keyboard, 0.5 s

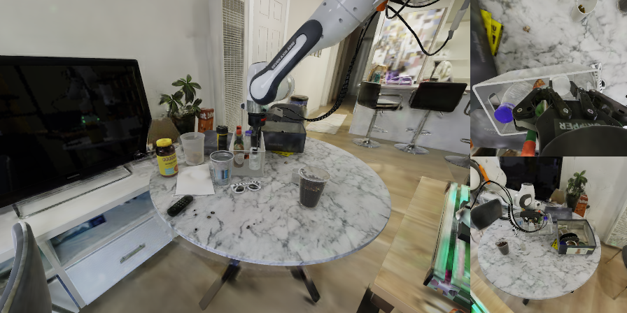R 93 338 748, 2 100 -1, -26 -1 -97, 46. Camera 442, 0 45 89, 100 0 0

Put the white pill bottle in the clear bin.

> r1 z11
